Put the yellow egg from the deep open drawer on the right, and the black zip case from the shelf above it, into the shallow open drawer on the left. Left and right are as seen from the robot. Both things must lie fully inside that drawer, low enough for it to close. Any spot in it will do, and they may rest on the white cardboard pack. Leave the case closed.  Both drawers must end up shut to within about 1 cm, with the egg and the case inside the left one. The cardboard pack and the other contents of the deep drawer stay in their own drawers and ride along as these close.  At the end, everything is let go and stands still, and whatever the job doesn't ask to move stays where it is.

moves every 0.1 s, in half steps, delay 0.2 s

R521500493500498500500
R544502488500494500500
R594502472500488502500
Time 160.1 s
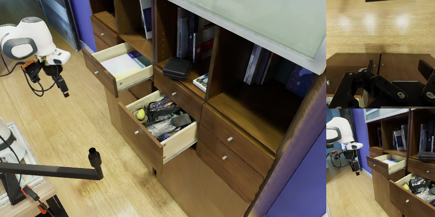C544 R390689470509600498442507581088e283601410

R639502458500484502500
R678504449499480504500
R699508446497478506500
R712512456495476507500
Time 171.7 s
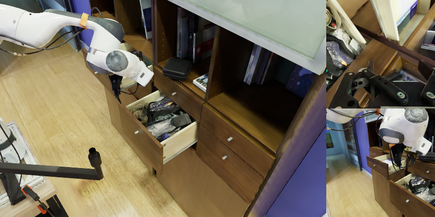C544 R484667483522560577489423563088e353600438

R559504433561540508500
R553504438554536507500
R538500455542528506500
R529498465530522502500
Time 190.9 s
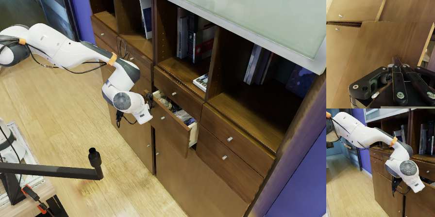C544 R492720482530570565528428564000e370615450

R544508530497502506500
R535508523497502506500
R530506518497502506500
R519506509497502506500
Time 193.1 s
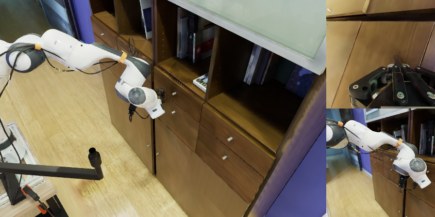C544 R503721490531569566528427563000e377624454

R420470433495500505515
R414470434495498505515
R410472436495498505528
R407474437495496507519
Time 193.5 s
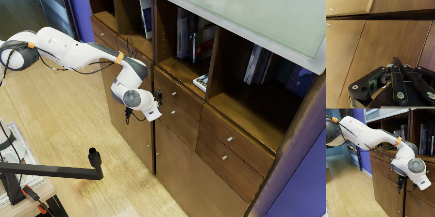C544 R500718483532568566529427562007e374619451

R405476437495496507532
R407476437495496507526
R413480444495496507540
R419482453495496505540
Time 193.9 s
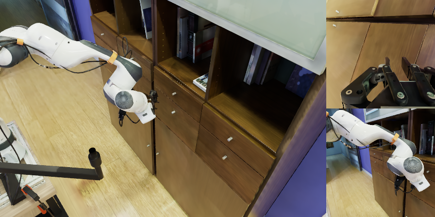C544 R494714476532569565529427562035e369613448

R432490465495496505540
R441496476495496505531
R448500481495496507522
R454504482495496507514
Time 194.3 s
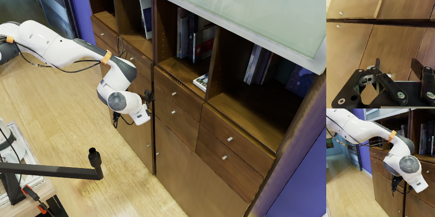C544 R489711472533568565529427562070e365609445

R456504484495496507505
R458504484495496507500
R462500485497498506500
R471498490
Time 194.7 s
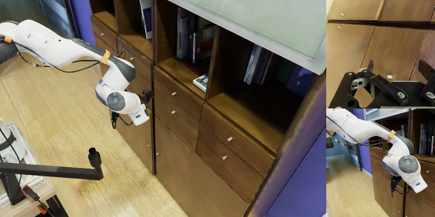C544 R487711471531569565528428563088e364608445

R482498496
R492500501
R499502504
R506504503
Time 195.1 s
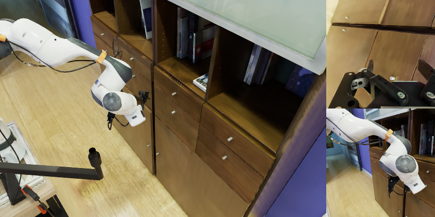C544 R483711469530570565529429564088e362606444

R508504501
R508504497
R508504497
R508504497
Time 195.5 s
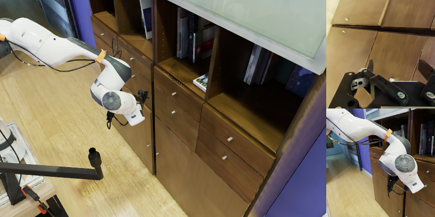C544 R482711470529570565530429564088e361606444

R508504499
R508504499
R508504499
R508504499
R508502499
R506500499
R504500499
hold
